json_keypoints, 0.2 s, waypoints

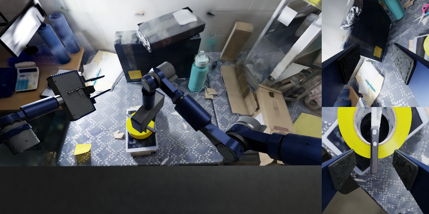R 430 57 134, 5 7 -100, 83 -56 0, 59. L 531 232 302, 75 -52 -41, -61 -32 -72, 49. Base. Head 0 57. Camera 120 2 776, 54 0 -84, 0 -100 0
{"right": {"points": [424.5, 48.9, 253.7, 398.0, 79.4, 134.1, 462.9, 35.3, 134.2]}, "left": {"points": [440.9, 294.4, 350.6, 509.5, 220.6, 276.8, 552.0, 242.6, 326.7]}, "base": [0.0, 0.0, 0.000], "head": [0.000, 0.996]}

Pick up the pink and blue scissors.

{"right": {"points": [410.6, 28.1, 273.1, 383.6, 59.0, 153.5, 449.5, 14.1, 153.6]}, "left": {"points": [440.9, 294.4, 350.6, 509.4, 220.5, 276.8, 552.1, 242.6, 327.0]}, "base": [0.0, 0.0, -0.001], "head": [0.000, 0.994]}
